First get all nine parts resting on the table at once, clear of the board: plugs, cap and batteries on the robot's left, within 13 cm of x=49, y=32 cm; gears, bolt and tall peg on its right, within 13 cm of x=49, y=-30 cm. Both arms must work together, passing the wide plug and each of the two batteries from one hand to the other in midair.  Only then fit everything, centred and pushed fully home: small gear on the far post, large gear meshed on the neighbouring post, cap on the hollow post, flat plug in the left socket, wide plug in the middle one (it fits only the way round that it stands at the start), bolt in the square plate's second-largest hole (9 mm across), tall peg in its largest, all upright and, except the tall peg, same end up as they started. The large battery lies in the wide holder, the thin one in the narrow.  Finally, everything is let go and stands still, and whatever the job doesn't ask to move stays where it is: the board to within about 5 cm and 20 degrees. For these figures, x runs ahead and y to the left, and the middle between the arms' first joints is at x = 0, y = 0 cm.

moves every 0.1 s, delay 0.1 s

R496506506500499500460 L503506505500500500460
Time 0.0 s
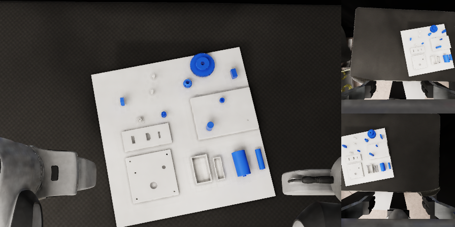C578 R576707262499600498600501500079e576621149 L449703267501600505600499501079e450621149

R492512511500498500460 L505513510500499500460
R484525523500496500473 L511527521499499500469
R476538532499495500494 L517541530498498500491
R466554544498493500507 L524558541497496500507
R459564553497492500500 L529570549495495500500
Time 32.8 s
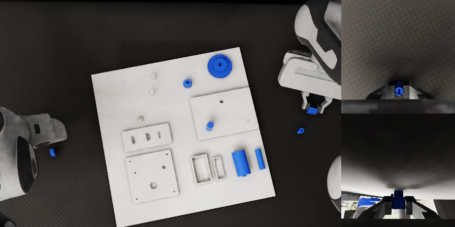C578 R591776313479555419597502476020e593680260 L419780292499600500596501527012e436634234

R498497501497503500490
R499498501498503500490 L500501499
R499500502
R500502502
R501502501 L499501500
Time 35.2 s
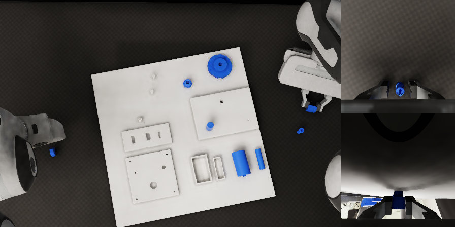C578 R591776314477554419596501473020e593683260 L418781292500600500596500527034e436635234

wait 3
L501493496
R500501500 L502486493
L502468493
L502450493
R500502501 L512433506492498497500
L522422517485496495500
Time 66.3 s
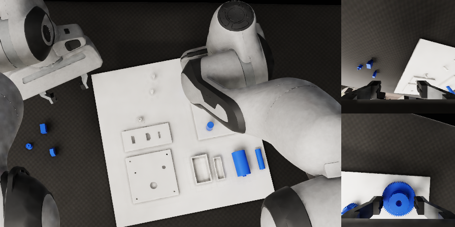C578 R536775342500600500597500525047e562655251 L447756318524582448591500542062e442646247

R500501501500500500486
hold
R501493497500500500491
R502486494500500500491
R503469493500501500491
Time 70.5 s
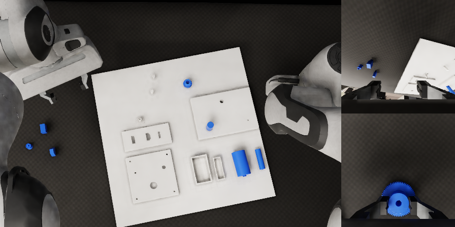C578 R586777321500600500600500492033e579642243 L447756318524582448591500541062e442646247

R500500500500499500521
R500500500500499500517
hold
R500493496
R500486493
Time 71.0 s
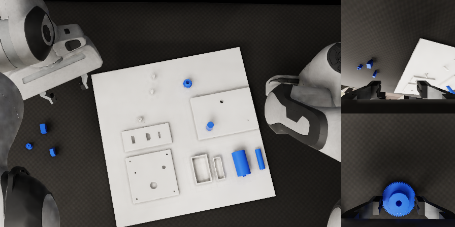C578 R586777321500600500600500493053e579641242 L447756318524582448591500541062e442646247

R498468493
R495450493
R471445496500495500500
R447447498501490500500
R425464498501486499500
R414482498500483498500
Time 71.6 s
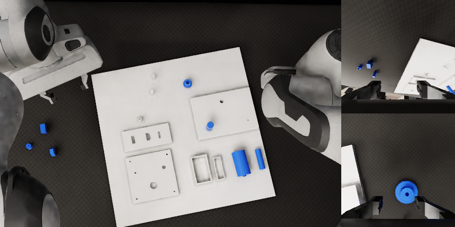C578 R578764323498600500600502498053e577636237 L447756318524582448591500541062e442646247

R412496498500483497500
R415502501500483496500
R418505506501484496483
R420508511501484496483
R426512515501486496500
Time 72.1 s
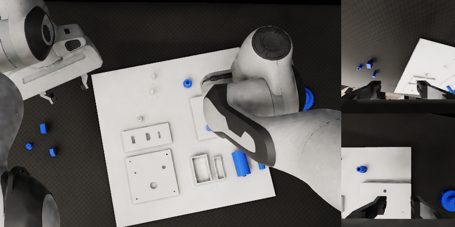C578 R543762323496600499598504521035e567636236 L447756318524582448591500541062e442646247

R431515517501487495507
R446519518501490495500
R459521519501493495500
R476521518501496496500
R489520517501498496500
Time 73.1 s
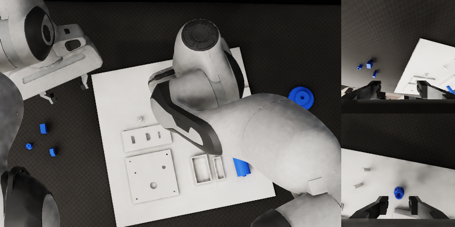C578 R516772330496600498593504537034e556649246 L447756318524582448591500541062e442646247

R501500503502500495500
R501500502502500496500
R501501502502500496500
R500501502502500496500
R500502502502500496500
R500502502502500496500
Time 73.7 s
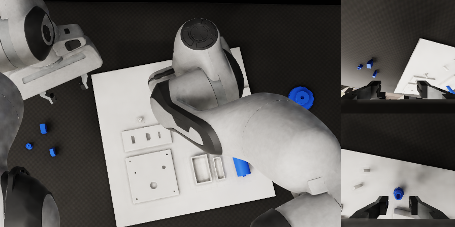C578 R516771330497600498593503538034e556649246 L447756318524582448591500541062e442646247

R499502502501501497500
R499501502
R500501502
hold
hold
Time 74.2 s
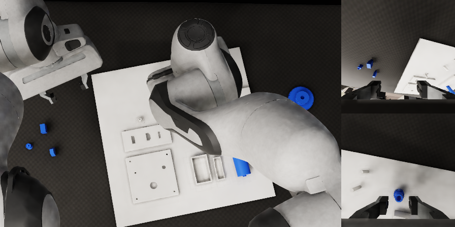C578 R515772331498600499593502537034e556650246 L447756318524582448591500541062e442646247

hold
hold
hold
hold
hold
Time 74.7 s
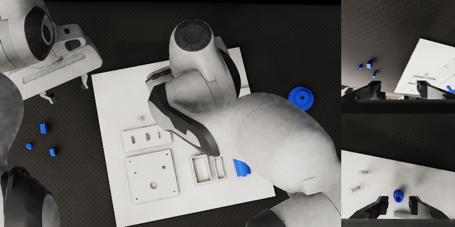C578 R515772331500600500593500537034e555650246 L447756318524582448591500541062e442646247

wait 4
R500502499
R500505499
R501507498
R501509498
R500507500
R500505501
R499503502
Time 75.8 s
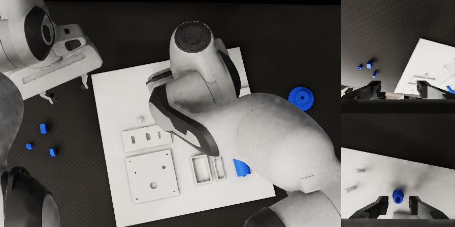C578 R516774330501600498593500537034e555651247 L447756318524582448591500541062e442646247

R499502503
R499502503
R499502503
R499502503
R499503502
R499502502
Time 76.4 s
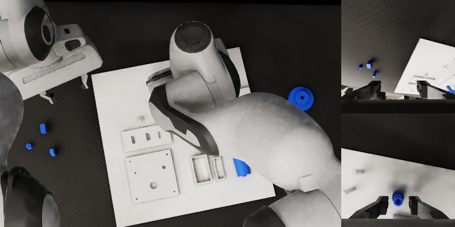C578 R516775331501600499593500537034e554652247 L447756318524582448591500541062e442646247

R500502501
hold
hold
hold
hold
R500500500500500500483
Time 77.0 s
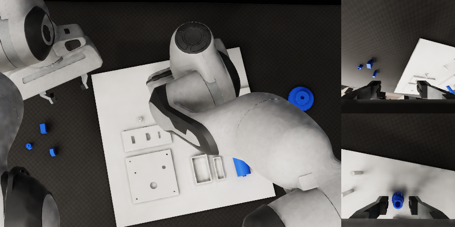C578 R516775331500600500593500537034e554652247 L447756318524582448591500541062e442646247

R500500500500500500483
R500500500500499500487
hold
R501491496500500500493
R502483493500500500494
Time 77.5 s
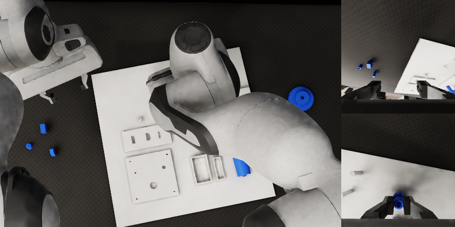C578 R516775331500600500593500537015e554652247 L447756318524582448591500541062e442646247

R503462493500500500494
R503441492
R525434479499504500490
R546435465498508500490
R570462450498512500490
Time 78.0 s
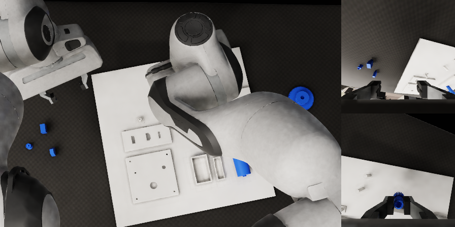C578 R518762333501600503594498535015e557645243 L447756318524582448591500541062e442646247

R585489441497515501490
R590510436497516502490
R588522436498517503490
R581525440498516504490
R574523445499515504490
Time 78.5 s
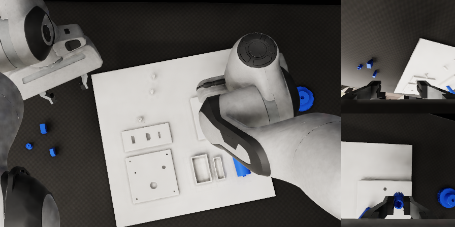C578 R548764319503600501598497519015e566635235 L447756318524582448591500541062e442646247

R559520458499512503490
R546519468500509503490
R526515482500505503490
R511516493500503503490
R502512497500501503490
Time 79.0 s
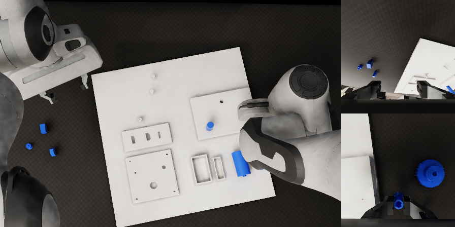C578 R569773308503600500600497505015e573634235 L447756318524582448591500541062e442646247

R499510498499500503490
R499506499
R500503500
R500502500
R500502499
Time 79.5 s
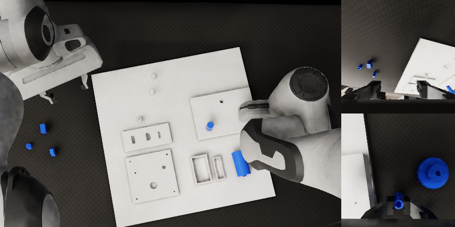C578 R570775308503600500600497505015e573636237 L447756318524582448591500541062e442646247

R500503498
R500503498
R500503499
R500503500
R500502500
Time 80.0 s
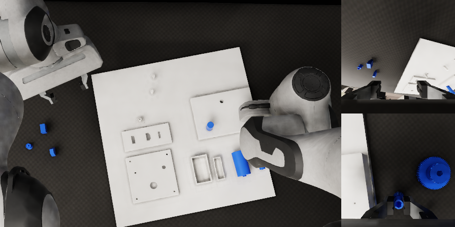C578 R570776308501600499600499505015e573636237 L447756318524582448591500541062e442646247

hold
R499501501
hold
R499501501
hold
R500501501
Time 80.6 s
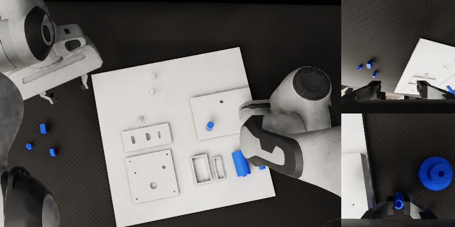C578 R570777309500600499600500505015e573637238 L447756318524582448591500541062e442646247

R501501501
hold
hold
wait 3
R500500500500500500521
R500500500500500500521
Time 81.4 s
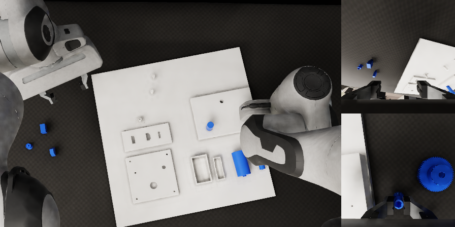C578 R570777309500600499600500505016e574637238 L447756318524582448591500541062e442646247

R500500500500500500519
hold
R500493497
R500487493
R499470492
R499453491501500500500
R487445471506497501500
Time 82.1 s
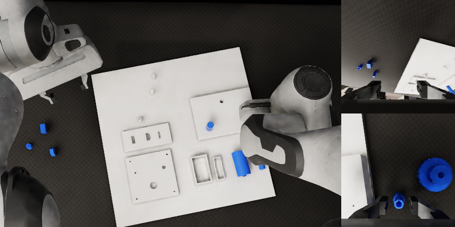C578 R570776309500600500600500505036e574636237 L447756318524582448591500541062e442646247

R476443450511494501500
R465457427516491502500
R459471412519490502500
R459485410519490501500
R461494415518490501500
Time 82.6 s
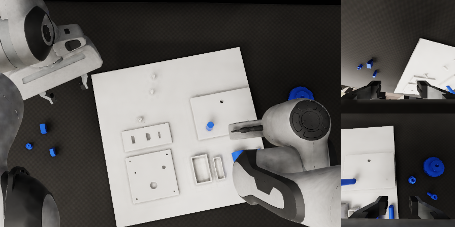C578 R560763296496599517599502514036e572626223 L447756318524582448591500541062e442646247

R467500434515493501508
R471505452512495501508
R482508474507498501507
R489512490504500501500
R496512498
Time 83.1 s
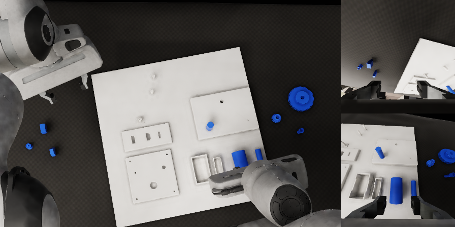C578 R549765277492594532597499525041e563624219 L447756318524582448591500541062e442646247

R499509500
R498506501
R498503500
R497502500
R497502499
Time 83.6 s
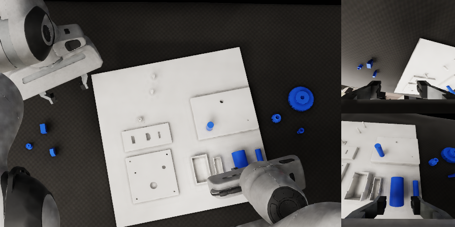C578 R548767277492594533597499525041e562626222 L447756318524582448591500541062e442646247

R497502499
R497502499
R497503499
R497503499
R497503499
R496503499
R496502499
R496502499
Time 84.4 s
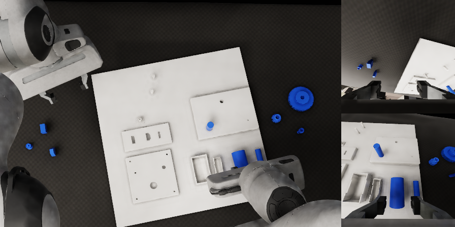C578 R548768277492594533597500523041e561627223 L447756318524582448591500541062e442646247

R497501499
R498500499
R498500499
R498500500
R498500499
R498500499
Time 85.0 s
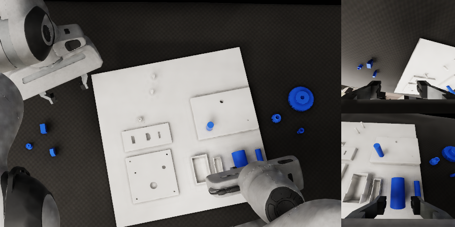C578 R548768277492594534597500523041e561627223 L447756318524582448591500541062e442646247

hold
hold
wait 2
R501505499
R501510498
R501515498
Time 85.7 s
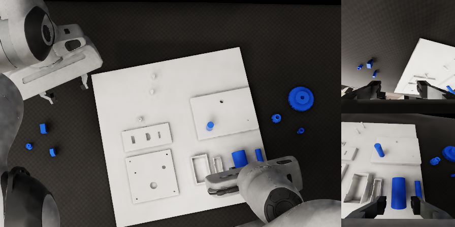C578 R547769277492594534597500523041e560628224 L447756318524582448591500541062e442646247

R501518498
R500517499
R500515500
R499510502
R498506502
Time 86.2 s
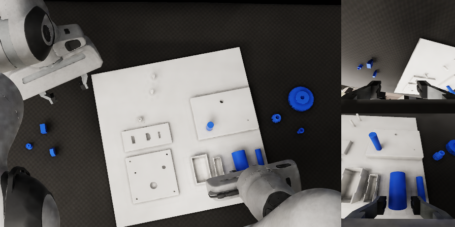C578 R548774276493594534597499523041e558632229 L447756318524582448591500541062e442646247

R498503503
R498501503
R498500503
R498501502
R498501502
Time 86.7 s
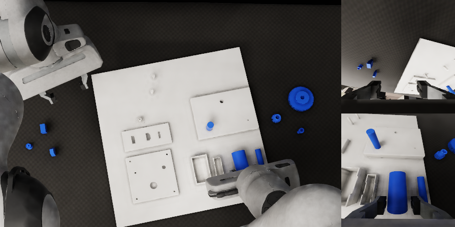C578 R548775276493594534597499523041e557633231 L447756318524582448591500541062e442646247

R498501502
R498502502
R498502502
R499501502
R500501501
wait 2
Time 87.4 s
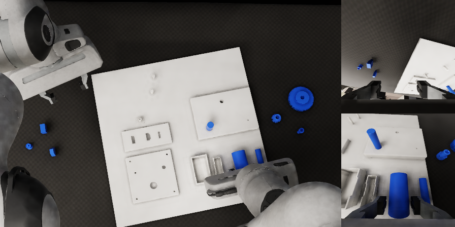C578 R547776277493594534597499523041e557634231 L447756318524582448591500541062e442646247

hold
hold
hold
hold
hold
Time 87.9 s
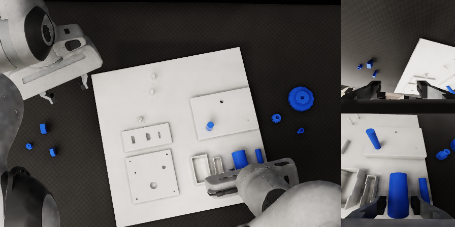C578 R548776277492594533597500523041e558634232 L447756318524582448591500541062e442646247

R500500500500499500493
R500500500500500500493
R501500500500500500489
hold
R501493497500500500492
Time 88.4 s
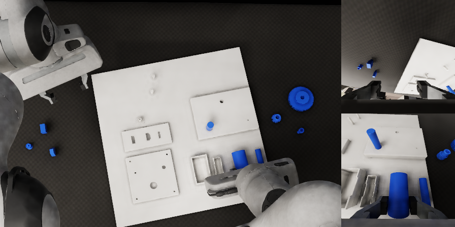C578 R548776277492594533597500523033e558633231 L447756318524582448591500541062e442646247

R502486493500500500492
R502468493500500500492
R502451493
R492433501498496499490 L509499501499498500500
R483421508496492498490 L519497502498497499500
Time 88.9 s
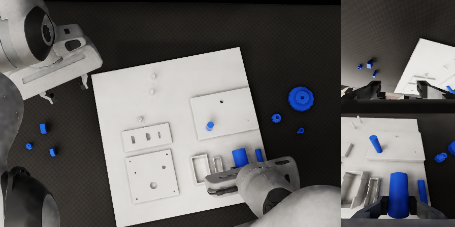C578 R547772278492594534597500523032e559631228 L447756318524582448591500541062e443646247

R466432522493484496490 L540494504496494498500
R450449533492479496490 L558491506494491497500
R439473543490477496490 L578488509491488496500
R435495550489476495490 L589486512489486496500
R438509550489478495490 L592489513488486495500
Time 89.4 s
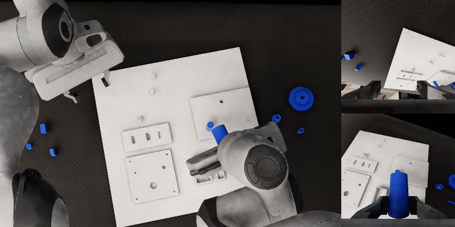C578 R533752289490596525590498544032e563620211 L464754319532578447587497549062e446646247

R442518550489480496490 L589494513488486495500
R452522543491485497490 L574504509489488496500
R460520536493489498490 L560512505490490496500
R470515526495493499490 L540516502492493497500
R476509518496495499490 L527518500495495498500
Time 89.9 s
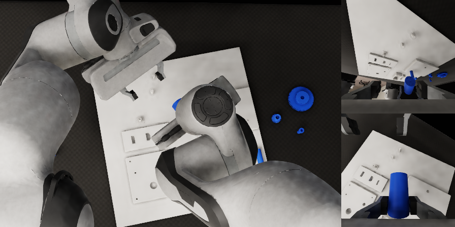C578 R514756306491599514579499561032e556628223 L494750320543571445580498560062e453649249

R484503509497497499490 L515514503496496499500
R489499503498497499490 L510510504497496499500
R492497499498497499490 L507506505498497499500
R493496496498497499490 L506505505498497500500
R493496496498497499490 L506505505498497500500
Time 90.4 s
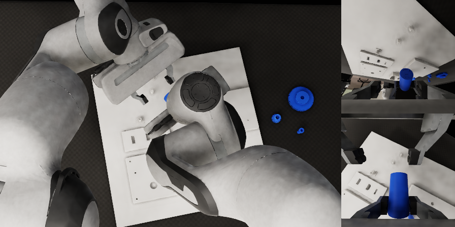C578 R511759310491599513578499562032e554632228 L498754319545569444579499562062e454651250

R493496496498498499490 L507505504498497500500
R493497496498498499490 L507506504498497500500
R494497497 L507506503498498500500
R496498499 L507506503498498499500
L507506502498498499500
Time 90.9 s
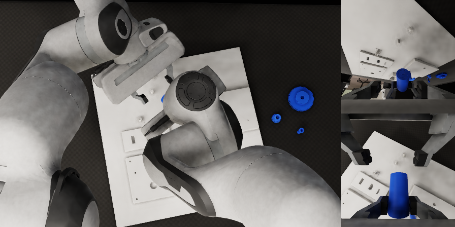C578 R509759309491599511577500564032e553632228 L498754319545570444578499562062e454651250

R500499500 L507506502498498499500
R500500500 L507507502498498499500
R499500500 L506506502498498500500
R499501500 L505505503
L503503503
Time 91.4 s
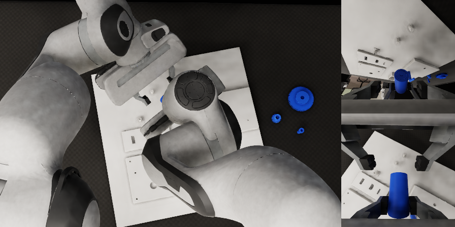C578 R509759309491599511577500564032e553632228 L499755318546569444578499563062e454651251

L502501504
L502501504
L502501504
L502501504
L502501504
L501500503
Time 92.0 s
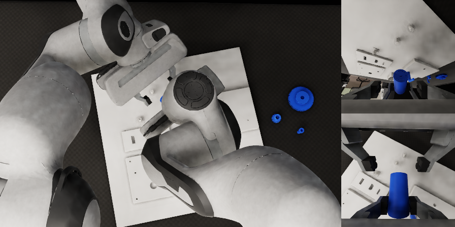C578 R509759309492599511577499564032e552632228 L500755319546569444577500563062e455652251

hold
hold
hold
hold
L499499499
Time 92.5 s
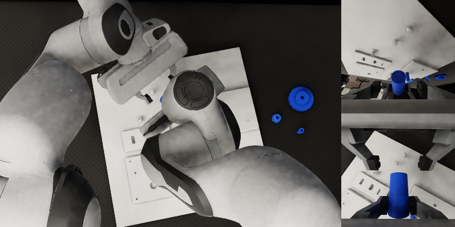C578 R509759309492599511577500564032e552632228 L500756320546569444577500564062e455653252

L499499499
L499499499
L502503496
L505507493
L508511490
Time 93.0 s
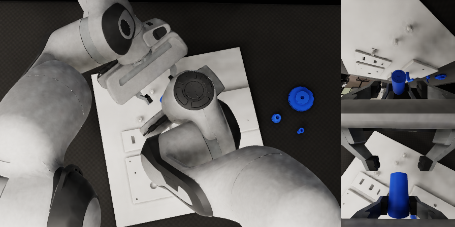C578 R509759309492599511577500564032e552632228 L500756319546568444577500563062e455653252

L509514487500500499500
L509514488
L507513489
L504509492502500500490
L503506494502500500490
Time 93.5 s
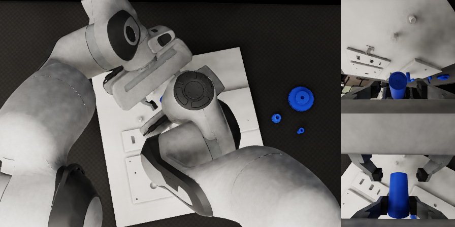C578 R509759309492599511577500564032e552632228 L503759316547567442577500564057e455654252

L502504496
L501504496
L501504496
L501504496
L501504495
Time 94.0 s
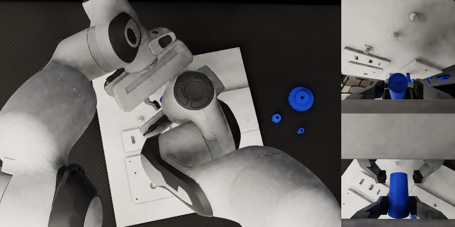C578 R509759309492599511577500564032e552632228 L504760316548567443577500564050e455654252

L501502496
L500500497
L499498498
L498496499
L498496499
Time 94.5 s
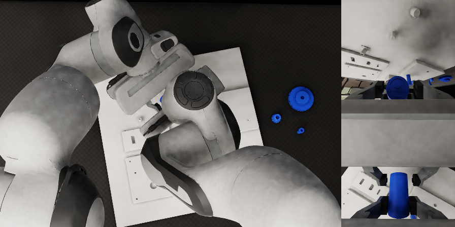C578 R509759309492599511577500564032e552632228 L505762315548567443577499564050e456654252

L498497499
L498498499
hold
hold
hold
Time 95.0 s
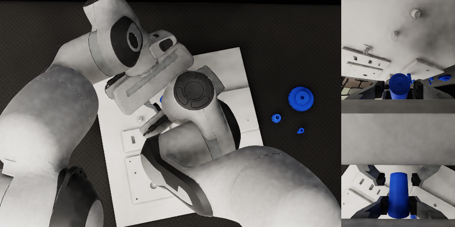C578 R509759309492599511577500564032e552632228 L504761315547568444577499564050e456653251

hold
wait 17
L501501501500500500486
L501501501500500500486
L501501501500500500491
hold
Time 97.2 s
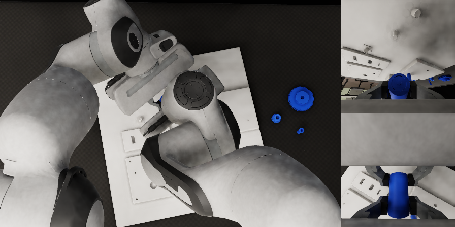C578 R508759309492599511577500564032e552632228 L504761315547568444577499564033e456653251

hold
hold
L500501501500500500493
L500501501500500500493
L500501501500500500492
L500501501500500500492
